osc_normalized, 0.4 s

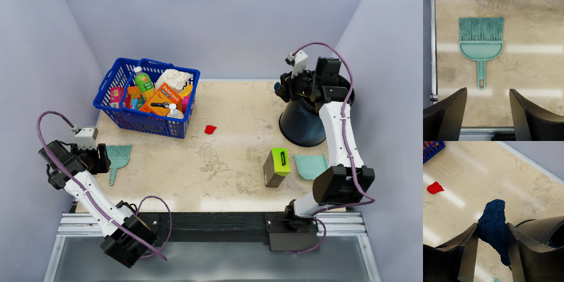R 422 -257 311, 72 47 -51, 57 -82 6, 37. L 187 406 192, 71 1 -71, 1 -100 0, 55. Camera -163 9 978, 48 -1 -88, 0 -100 1

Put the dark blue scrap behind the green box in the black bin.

[0.058, -0.263, 0.107, 0.005, 0.003, -0.033, 0.28, 0.000, 0.000, 0.000, 0.000, 0.000, 0.000, -0.24]
